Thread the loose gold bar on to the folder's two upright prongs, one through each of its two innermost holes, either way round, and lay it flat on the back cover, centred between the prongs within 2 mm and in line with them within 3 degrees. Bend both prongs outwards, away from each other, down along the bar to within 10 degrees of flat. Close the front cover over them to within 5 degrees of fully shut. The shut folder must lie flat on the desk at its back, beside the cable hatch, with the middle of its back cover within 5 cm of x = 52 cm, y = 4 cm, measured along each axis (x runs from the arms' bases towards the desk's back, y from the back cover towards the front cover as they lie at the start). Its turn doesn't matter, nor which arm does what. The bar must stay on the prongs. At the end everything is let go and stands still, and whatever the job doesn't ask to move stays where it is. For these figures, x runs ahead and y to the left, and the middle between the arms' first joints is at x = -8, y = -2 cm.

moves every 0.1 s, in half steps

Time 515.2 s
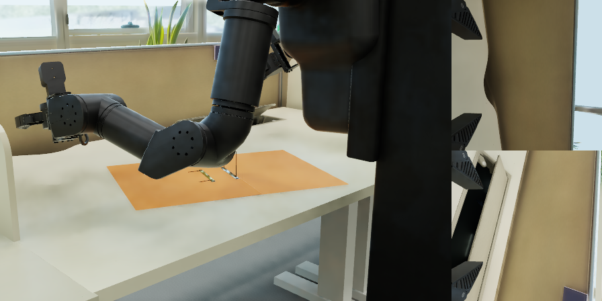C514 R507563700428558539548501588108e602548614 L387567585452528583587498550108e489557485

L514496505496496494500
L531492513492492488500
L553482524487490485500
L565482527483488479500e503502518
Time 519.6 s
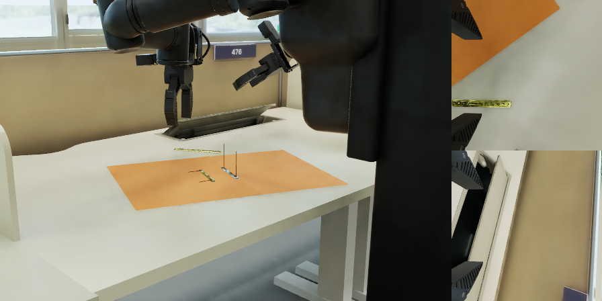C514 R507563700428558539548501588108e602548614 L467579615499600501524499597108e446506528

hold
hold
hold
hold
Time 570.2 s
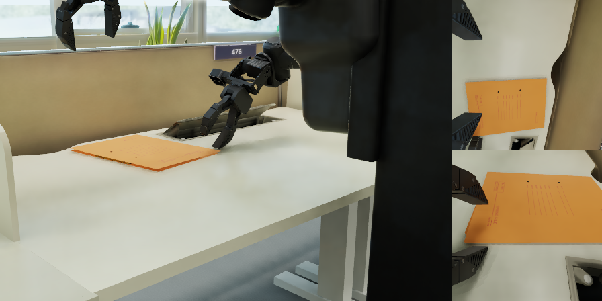C514 R486590626448574457545566560070e594524639 L420524573494594535562476575107e441475470

R503490516
R500490512
R496488508
R492488504
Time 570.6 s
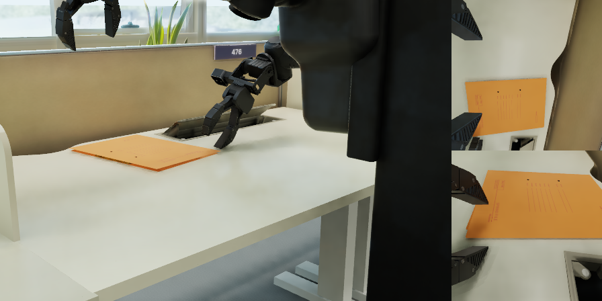C514 R487590628448574457545566560070e595524640 L420523573494593535562476574107e441475470

R492488504
R492488502
R492488500
R494490500
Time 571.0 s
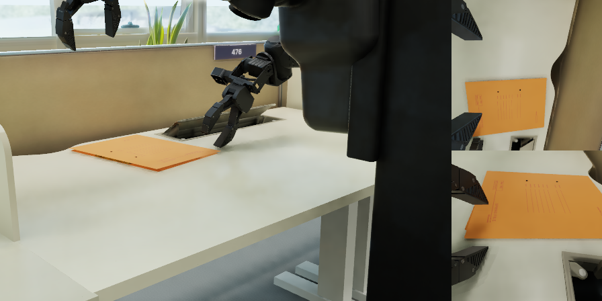C514 R487590628447574458545566560070e595524640 L420523573494593535562476574107e441475470

R496494498
R498496498
hold
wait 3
R511488514500500500508
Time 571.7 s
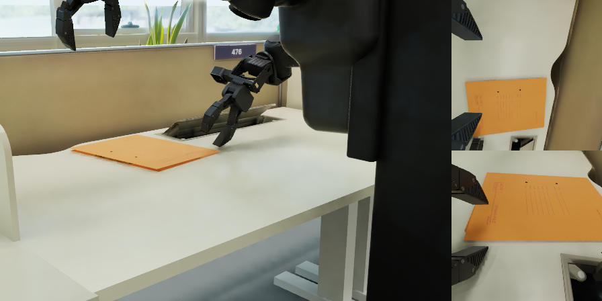C514 R487589628447573457544567560070e595523640 L420523573494593535562476574107e441475470

R523478527500500500508
R538452542500500500521
R548432546500500500518
R550416540502502502528
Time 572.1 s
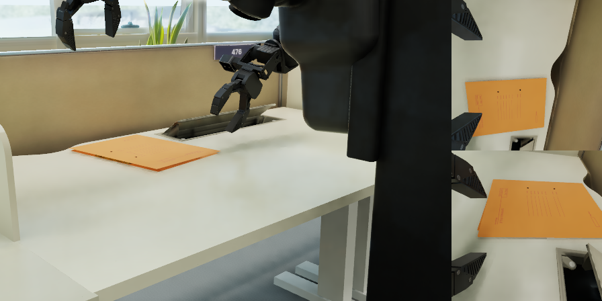C514 R494578635447573456544568559091e600518643 L420523573494593535562476574107e441475470

R549412528502502500520
R529448515502500500513
R508484510502500500505
R504502500
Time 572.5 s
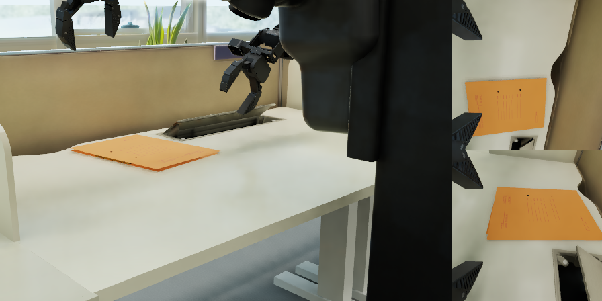C514 R499568637446573457544568559108e606513645 L420523573494593535562476574107e441475470

R502504500
R502504500
R502504500
hold
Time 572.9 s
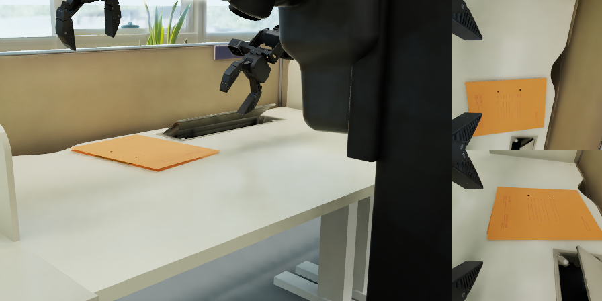C514 R499569637447573457544567559108e605513645 L420523573494593535562476574107e441475470

hold
hold
hold
hold
